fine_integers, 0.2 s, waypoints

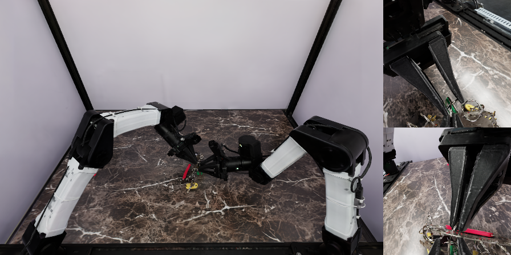R 273 -38 80, 4 98 -19, 99 -7 -15, 19. L 290 -11 96, -51 -68 -53, -81 59 2, 2. Camera -171 2 656, 76 0 -65, -1 -100 0
27263,-3806,8037,-14536,-12058,-10367,1891,29047,-1112,9569,9930,-19310,5318,165

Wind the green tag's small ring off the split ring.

25169,-3607,7955,-14087,-12435,-9957,1606,29250,-1089,9530,9895,-18924,5461,0
